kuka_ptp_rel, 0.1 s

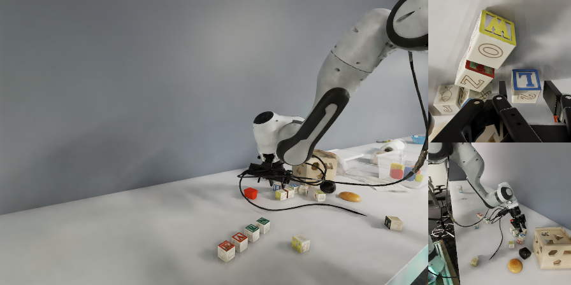R joints 9 18 -18 -124 -44 144 107, 576 -171 30, 9 -51 -85, 98 20 -1, 47. Camera 142 590 372, 73 -66 -19, -67 -74 1

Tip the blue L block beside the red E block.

PTP_REL {A1 -0.06, A2 0.09, A3 0.01, A4 0.00, A5 -0.07, A6 0.09, A7 0.06}
GRIP(47.4)
